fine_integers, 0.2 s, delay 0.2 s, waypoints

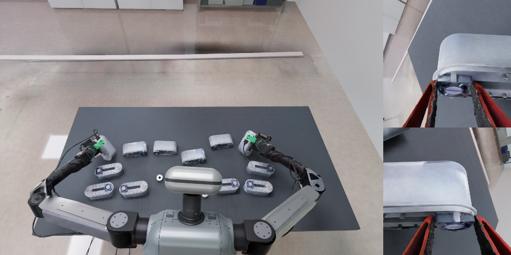R 599 -382 156, 74 -1 -67, 61 -40 68, 38. L 496 590 150, 74 18 -65, -45 -59 -67, 38. Camera -129 7 1303, 57 1 -82, 5 -100 2
59859,-38181,15628,21099,13774,9329,3836,49626,59028,15013,-22484,10083,-8987,3842

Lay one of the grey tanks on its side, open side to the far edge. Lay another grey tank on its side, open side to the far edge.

60402,-40075,13952,23249,10644,11246,0,49219,61023,13454,-23606,6606,-11070,0
